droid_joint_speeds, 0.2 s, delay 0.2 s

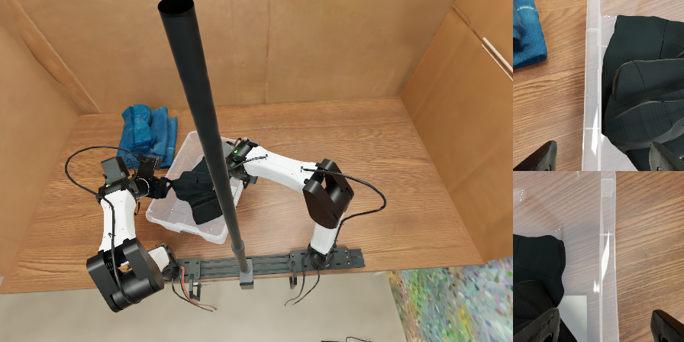R joints 51 98 78 -56 25 70, 292 -15 154, 47 -9 -88, -36 -93 -9, 59. L joints 23 61 41 -39 30 31, 269 269 149, 59 -30 -75, -33 -94 11, 59. Camera -189 -31 926, 52 -3 -85, -7 -100 -1

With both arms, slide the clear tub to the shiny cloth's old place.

[-0.02, 0.04, -0.03, 0.07, 0.01, -0.03, 0.35, 0.01, -0.03, -0.07, 0.03, -0.02, 0.01, 0.35]
